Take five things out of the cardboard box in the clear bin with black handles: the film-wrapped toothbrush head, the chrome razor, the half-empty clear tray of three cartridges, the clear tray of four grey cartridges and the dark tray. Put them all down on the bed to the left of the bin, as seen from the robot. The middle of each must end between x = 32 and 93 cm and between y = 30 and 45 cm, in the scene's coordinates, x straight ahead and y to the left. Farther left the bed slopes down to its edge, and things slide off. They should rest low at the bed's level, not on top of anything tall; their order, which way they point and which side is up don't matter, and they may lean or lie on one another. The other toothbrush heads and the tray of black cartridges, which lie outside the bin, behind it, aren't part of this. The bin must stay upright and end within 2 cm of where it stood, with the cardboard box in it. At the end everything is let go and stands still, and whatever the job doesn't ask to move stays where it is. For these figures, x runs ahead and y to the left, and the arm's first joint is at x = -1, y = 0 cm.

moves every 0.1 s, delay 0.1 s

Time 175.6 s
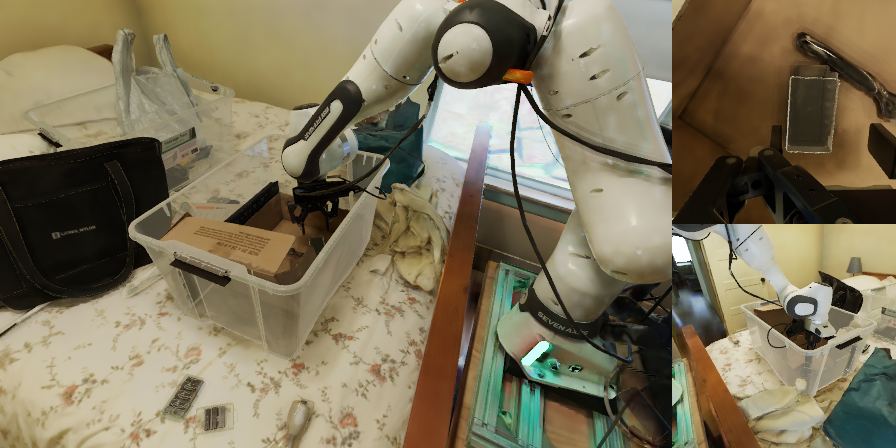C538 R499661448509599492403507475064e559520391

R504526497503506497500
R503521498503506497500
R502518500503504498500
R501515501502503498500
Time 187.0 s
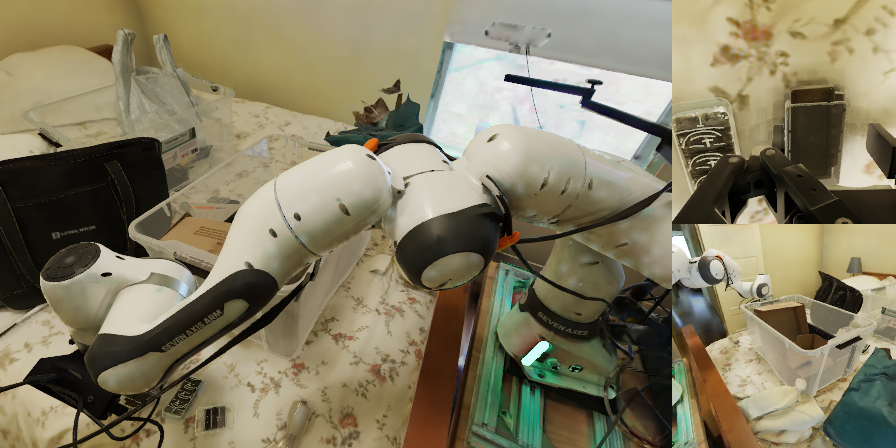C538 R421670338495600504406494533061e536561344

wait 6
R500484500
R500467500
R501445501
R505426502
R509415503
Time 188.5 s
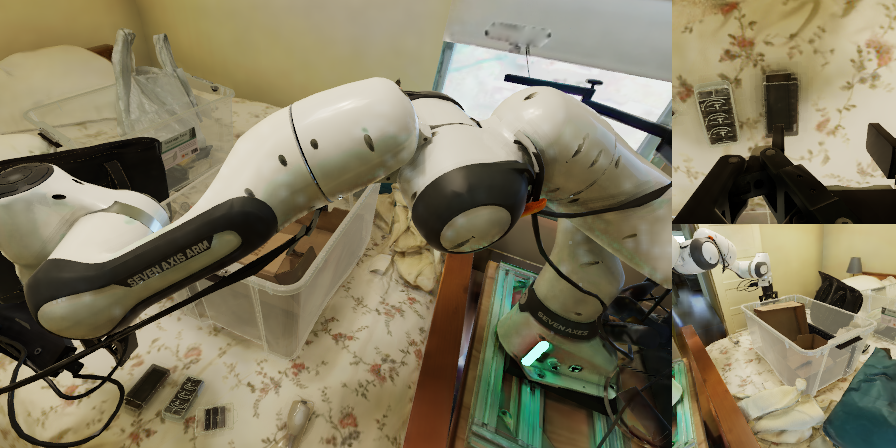C538 R416637336493600503406492534061e539546345

R526424518501483496500
R532433529501481496500
R538440538501481496500
R542455540500482496500
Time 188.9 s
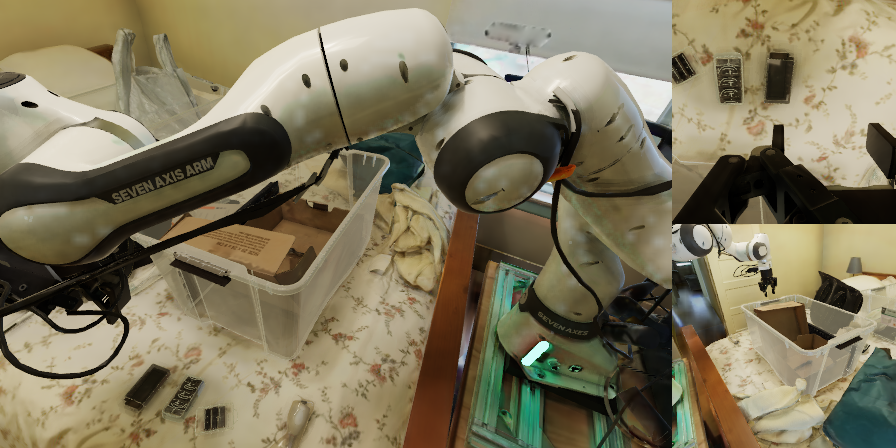C538 R419612342493600502402493519061e544532347

R544467539500483496500
R546477537500481495500
R547484535500477495500
R547488535499477496495
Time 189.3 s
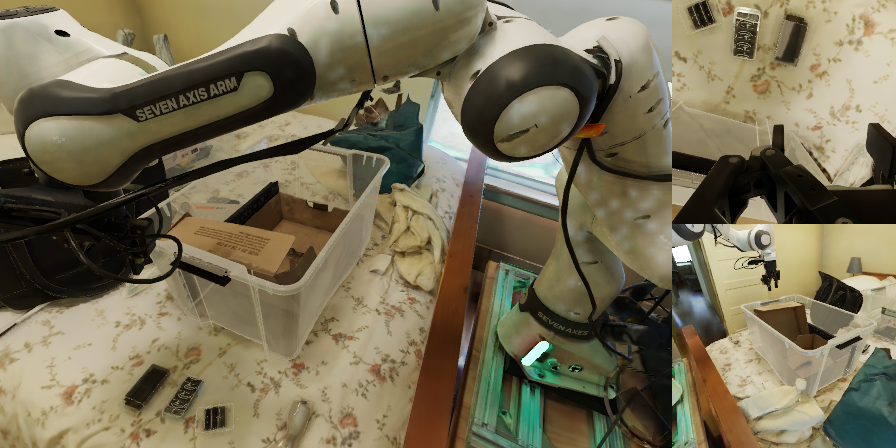C538 R426603353495600502400494505061e549522352

R546490536499477497495
R545492536499479497495
R544493536499481498500
R543496536499483499500
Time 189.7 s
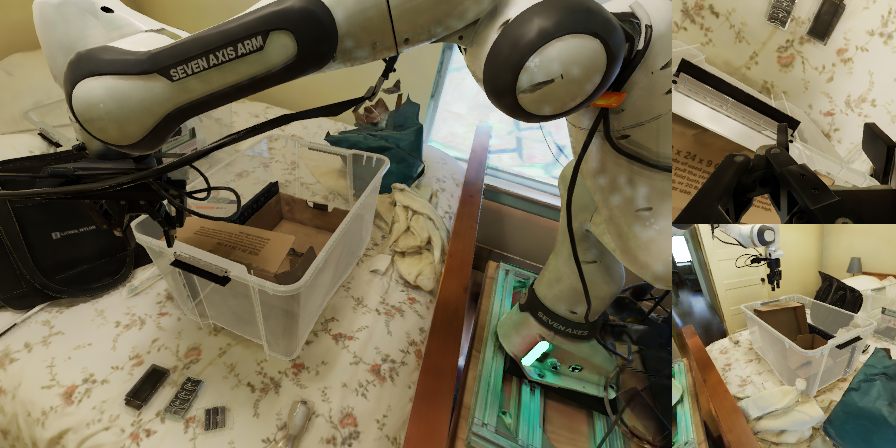C538 R436601366499600499401499483055e555514357

R542498536500484500500
R542498536500484500500
R542499536500484500500
R541498536500485500500
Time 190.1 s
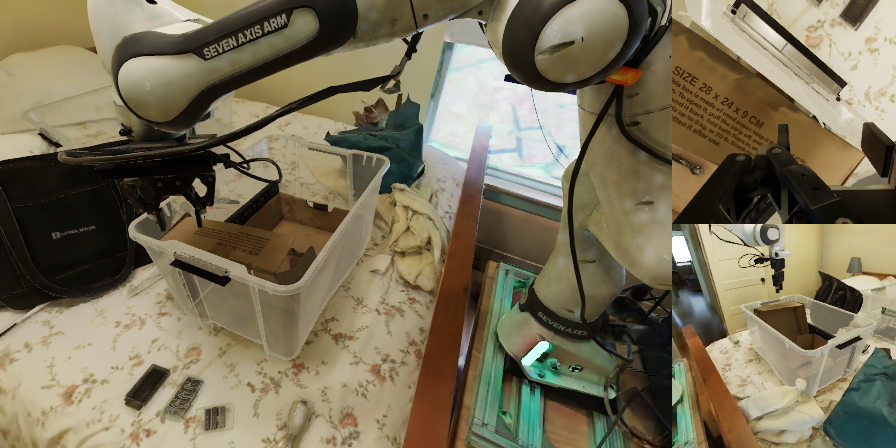C538 R443600376500600499404500472055e560509360

R541498536499485500500
R541498536500485501495
R540498536500485501495
R540498535500485501500
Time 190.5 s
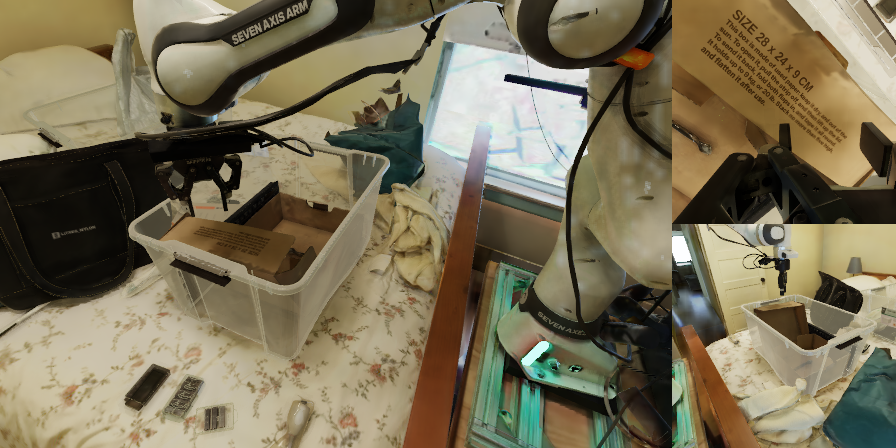C538 R452600388501600497408500460052e565505364

R540498535500485500500
R540499536500485500500
R540500537500484500500
R539502537500483500500
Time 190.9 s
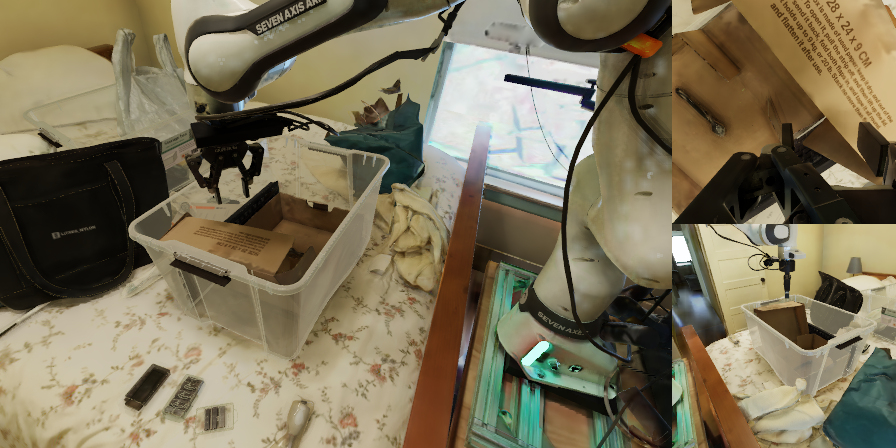C538 R460600399502600496414500449050e569503367

R539504537500482500500
R538507537500479500493
R538509536500477500493
R537513535500478500494
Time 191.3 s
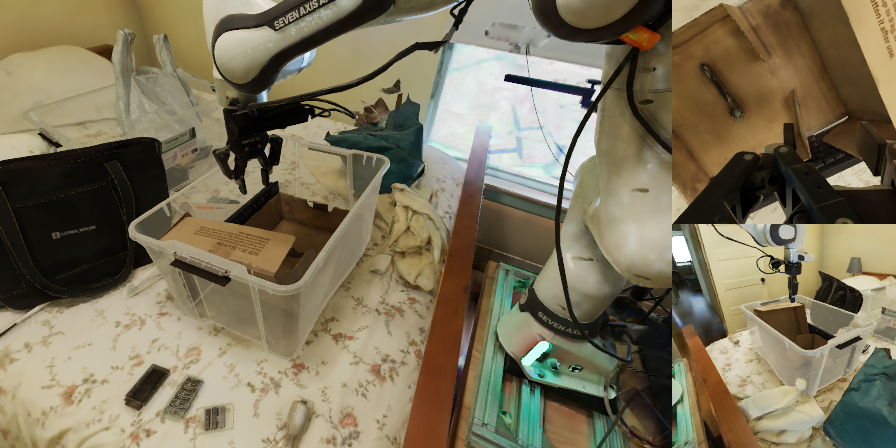C538 R469602411504600495424500435045e572501371

R536516534501479501500
R534520532501482501500
R533523530501484501500
R530528527501485500500
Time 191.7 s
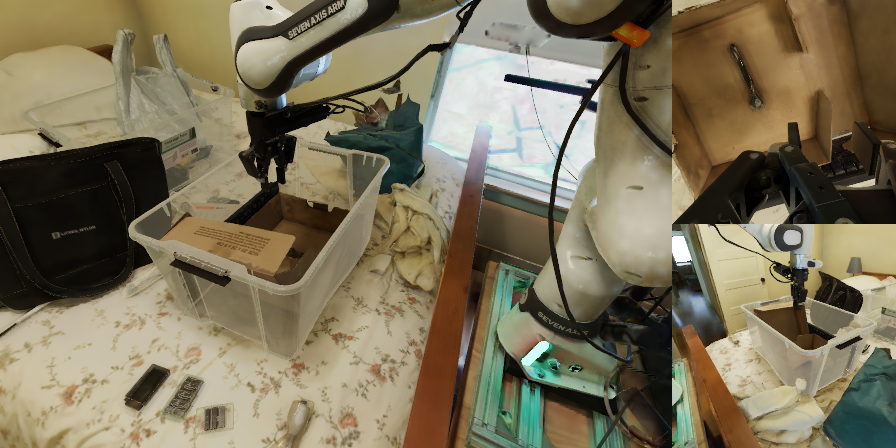C538 R476607422505600495437500423042e573501374

R528532525501486500500
R524537523501486500500
R521542521501485500500
R518545518501485500500
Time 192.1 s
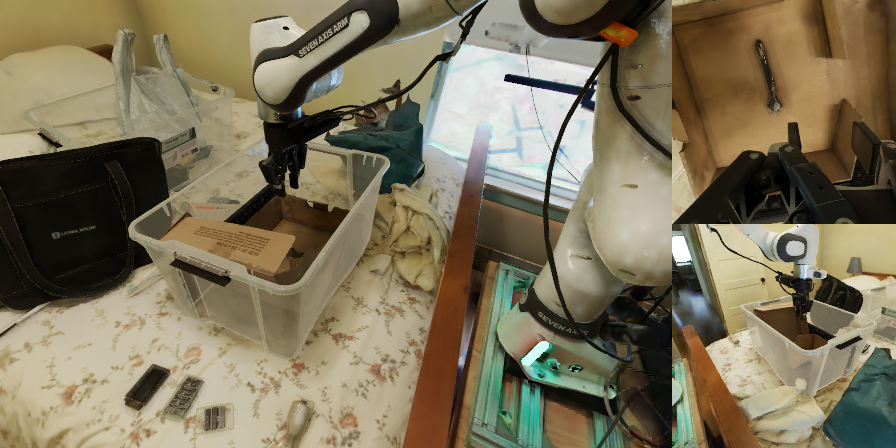C538 R483616430506600495446499416042e573502377

R516547516501485500500
R513547512501486500500
R511548510501487500500
R509548507501490500500
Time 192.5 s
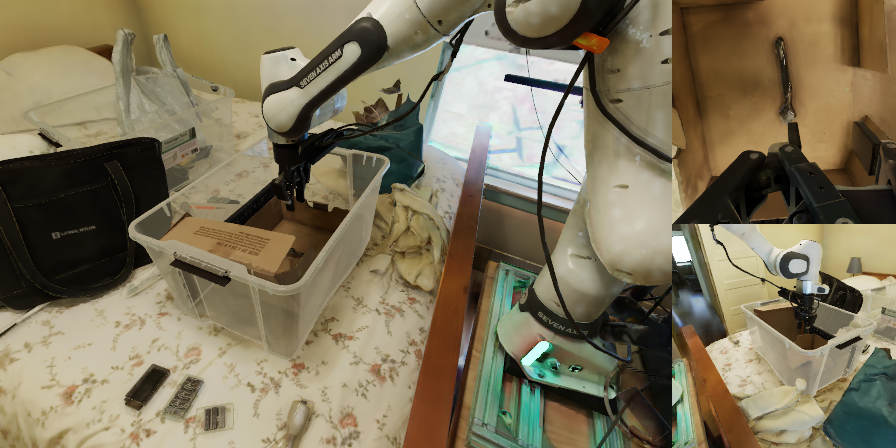C538 R486630434508600495456499410042e569506380

R508548506501493500500
R508545506501495501500
R507539506501496501500
R507533505500497501500
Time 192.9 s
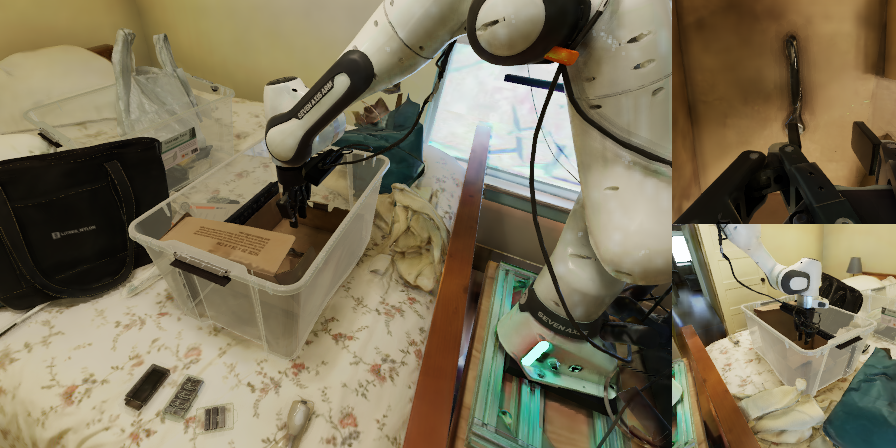C538 R488644436509600496461500408042e564511383

R505521503
R504516503
R502513503500497502500
R502512503500498502500
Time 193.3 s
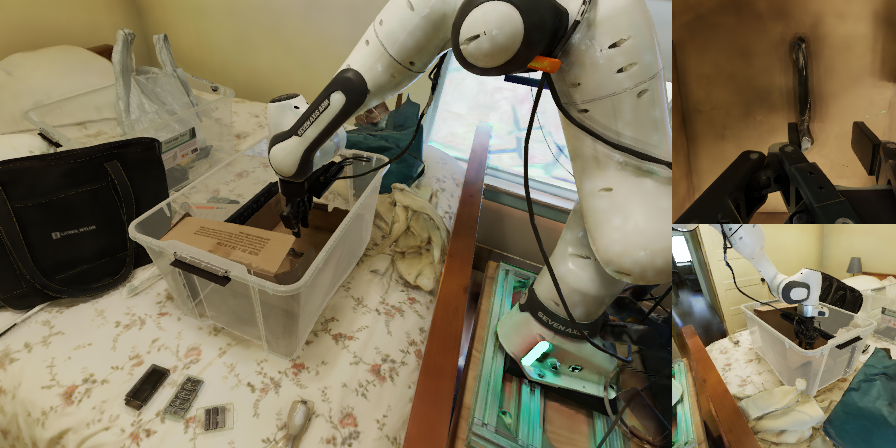C538 R489651436509599496461500408042e561515385

R502512503
R502512502
R501511502
R501511502500498502500
